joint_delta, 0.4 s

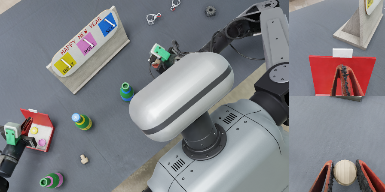R joints -1 131 -38 -83 -82 76, 349 -166 60, 61 22 -76, 34 -94 0, 26. L joints -9 108 -80 93 -19 -67, 456 336 124, 56 -73 -39, -79 -61 0, 0. Camera 90 121 1064, 18 -15 -97, -64 -76 0

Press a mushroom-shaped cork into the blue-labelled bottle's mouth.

R572503556598505442474
